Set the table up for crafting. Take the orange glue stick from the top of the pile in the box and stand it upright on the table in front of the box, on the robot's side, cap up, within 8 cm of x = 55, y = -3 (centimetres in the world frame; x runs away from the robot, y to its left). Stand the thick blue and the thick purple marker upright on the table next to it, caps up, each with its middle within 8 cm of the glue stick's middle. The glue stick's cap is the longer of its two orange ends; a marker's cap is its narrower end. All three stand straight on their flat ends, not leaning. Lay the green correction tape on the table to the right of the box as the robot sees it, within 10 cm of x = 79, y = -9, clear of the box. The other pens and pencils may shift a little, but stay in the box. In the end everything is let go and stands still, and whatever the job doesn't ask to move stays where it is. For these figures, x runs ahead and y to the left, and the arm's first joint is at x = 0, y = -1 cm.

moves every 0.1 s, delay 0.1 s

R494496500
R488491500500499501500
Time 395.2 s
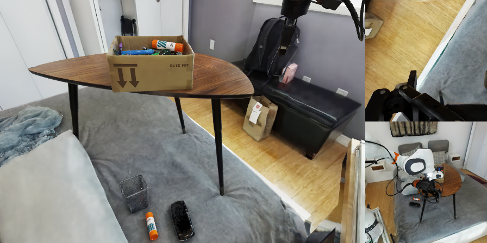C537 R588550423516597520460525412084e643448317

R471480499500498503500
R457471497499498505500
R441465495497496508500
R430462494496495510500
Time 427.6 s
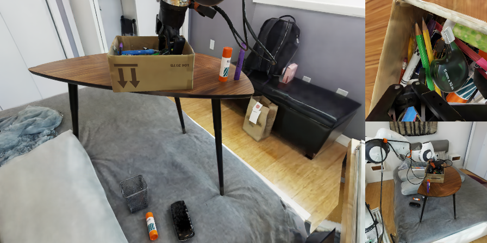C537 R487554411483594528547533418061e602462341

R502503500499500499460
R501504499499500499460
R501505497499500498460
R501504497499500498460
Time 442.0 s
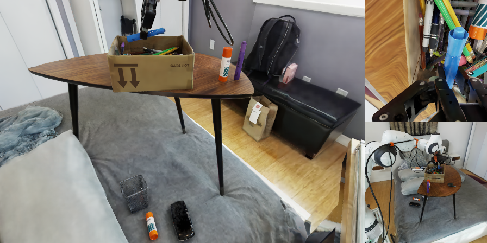C537 R470539411470595508519514403016e594469347

R506489511504504496490
R503490509503504497490
R501492505502503498490
R500497503
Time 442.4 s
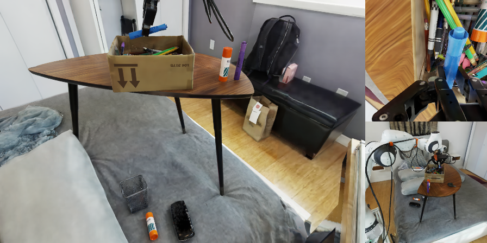C537 R471536413473596511517516403016e594469346

hold
R499503501
R499503501
R498502501
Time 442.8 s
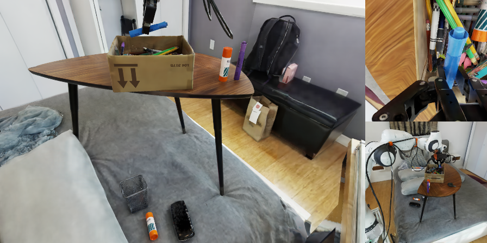C537 R472535414474596513516517403016e593469346

hold
hold
hold
hold
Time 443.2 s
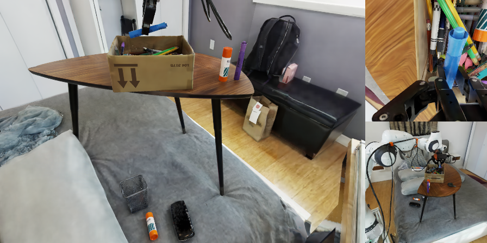C537 R471536414474596512516517403016e593470346

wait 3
R506497496500499499490
R512493494500498497490
R528484487502495491490
R543476480504492487490
R558470473506487480490
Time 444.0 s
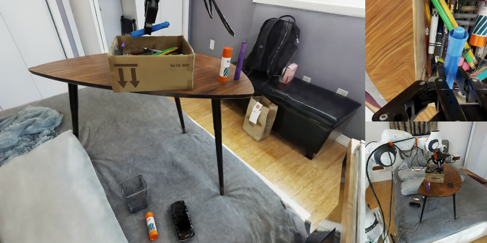C537 R474535413479597513518517403016e594469345

R570470467508484475490
R578478465511481471490
R580486464512479468490
R581494464514477467490
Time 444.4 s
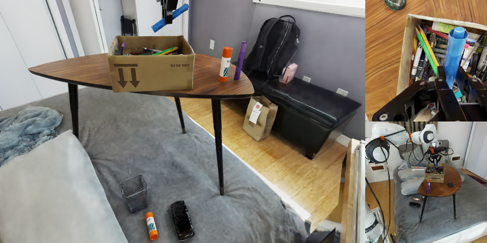C537 R492526406502598521536518408016e599463339

R581499465514476466490
R581502466516476466490
R581502466517476467490
R580511466518475469490
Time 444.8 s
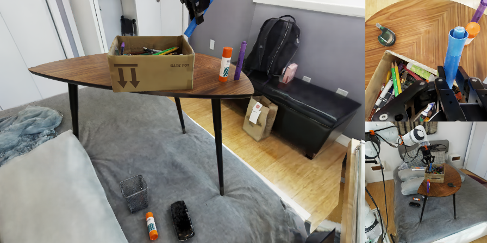C537 R513524397530587540560515421016e605457330

R580518466518475470490
R567539473518476472490
R553556480518476474490
R535566488515480479490
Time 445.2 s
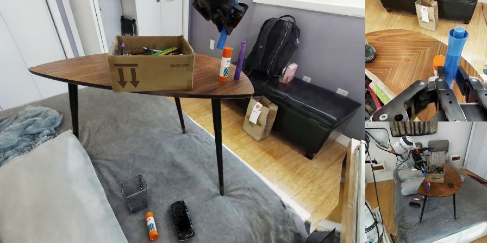C537 R531529389543565563579508439016e614452323

R520569493512483484490
R510559497507488491490
R504548498503492496490
R501534498500495499490
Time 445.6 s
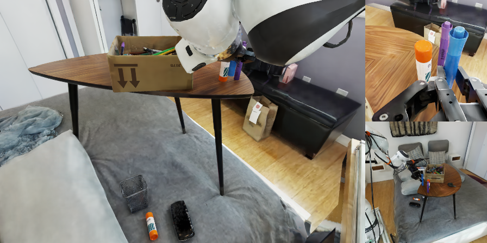C537 R538547388543547577588500452016e611453322

R501525497499497500490
R501516496
R501511496
R501508496499497501490
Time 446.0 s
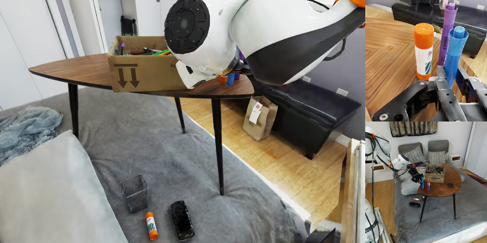C537 R538553388542546578588499453016e608455323

R500507496499497502490
R502506497
R503503497
R503500498
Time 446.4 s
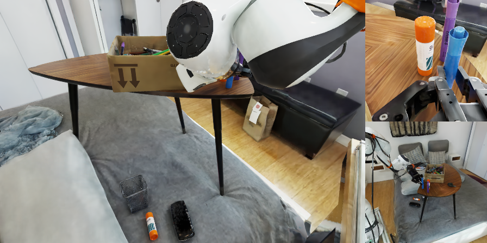C537 R537556387541547579589500454016e608455323

R502498499
R502498500
R501498501
hold
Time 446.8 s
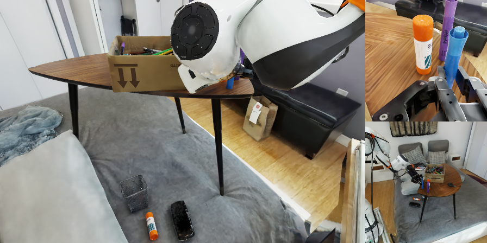C537 R538556387540547579589500455016e608454322

hold
hold
hold
hold
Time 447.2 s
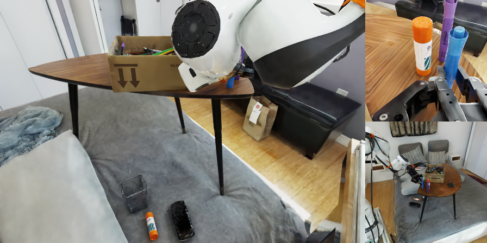C537 R538555387539547579589500455016e609454322

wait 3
R500503500
R500506500
R500506500
R500506500
R499505500500501499527
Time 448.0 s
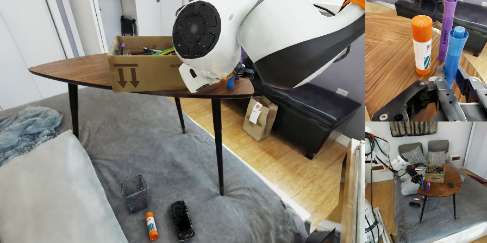C537 R538556387539547579589500455016e609454322

R499504500500501499527
R498504500500501500526
R498503500500501500517
R496500495500501500508
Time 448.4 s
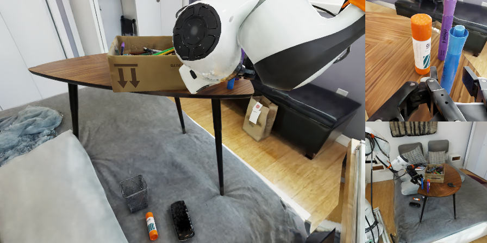C537 R538556387540547579589500455039e609454323

R493496491
R488486481
R486478472
R488460468
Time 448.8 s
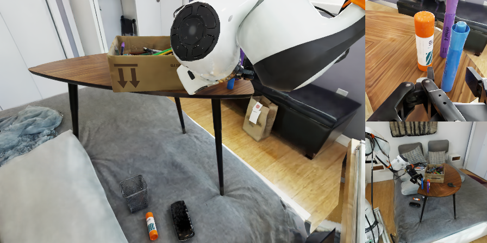C537 R536555385538548579590501456043e609454322

R491446466
R496441470499502498540
R500442475498502498540
R504454481497502498539
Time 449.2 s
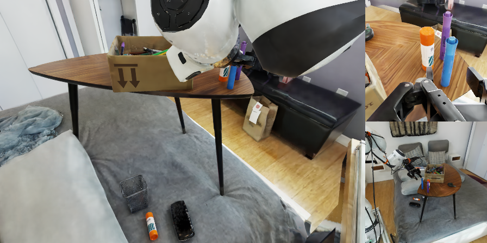C537 R531542377538546580590503456050e611453320

R506466485497501497529
R507480489497501497520
R507490490497501497510
R507495491497502497500
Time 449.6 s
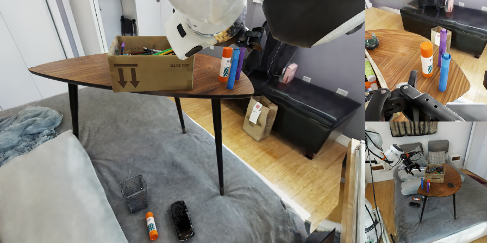C537 R531533375537547580590503456083e614452318

R506496492497502496500
R506496492498502496500
R506496492498501497500
R503496493498501498500
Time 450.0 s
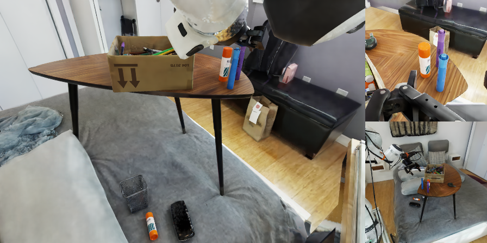C537 R532532374539547579589502455084e615452318

R502497496
R502498499
R501499502
R501500502
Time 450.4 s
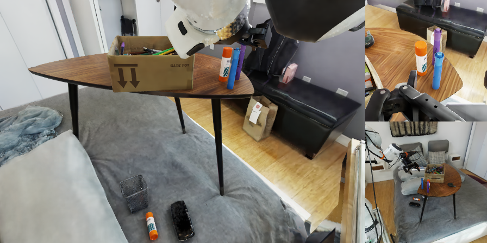C537 R532532372540547579589500455084e615452317

hold
hold
hold
hold
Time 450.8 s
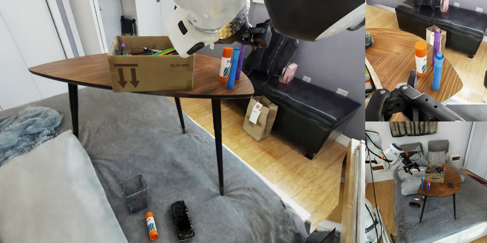C537 R533532373540547578589500454084e615452317

hold
hold
hold
hold
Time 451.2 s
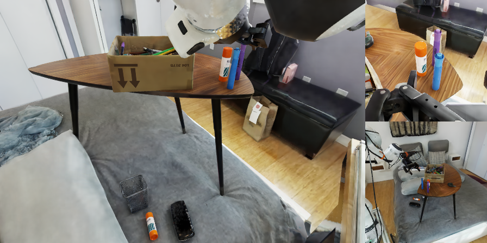C537 R533532372540547578589500455084e615452317

hold
hold
hold
hold
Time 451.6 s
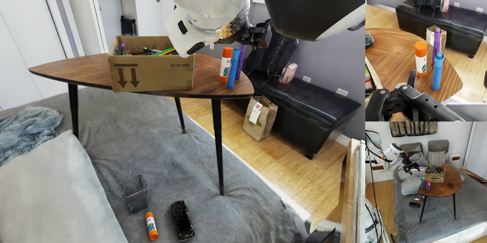C537 R533531372540547578589500455084e615452317

hold
hold
hold
